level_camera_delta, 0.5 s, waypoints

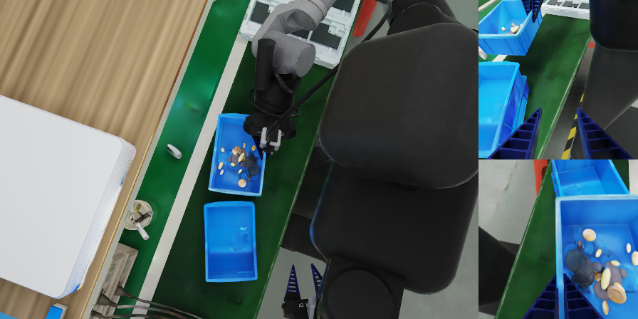R 61 904 130, -7 70 -71, -99 2 12, 7. L 149 876 -140, -7 49 87, 100 5 5, 44. Camera 1077, 0 99 13, 100 0 0

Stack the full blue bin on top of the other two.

R478462426499490502493 L500500500
